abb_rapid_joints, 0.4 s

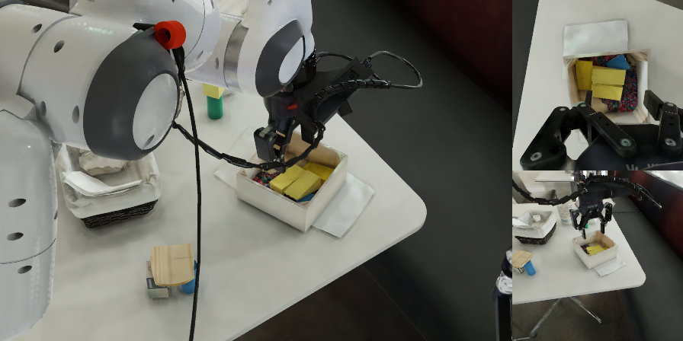R joints -26 27 -11 -111 -4 138 -77, 486 -387 105, -7 -10 -99, -69 72 -2, 72. Camera -386 -210 1163, 62 -8 -78, -13 -99 0
MoveAbsJ [-26.1,27.2,-11.1,-111.1,-3.8,137.9,-77.3], vmax, fine, tool0;
g_MoveTo 71.7;

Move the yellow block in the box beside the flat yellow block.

MoveAbsJ [-25.2,29.9,-12.1,-108.4,-5.1,136.2,-74.6], vmax, fine, tool0;
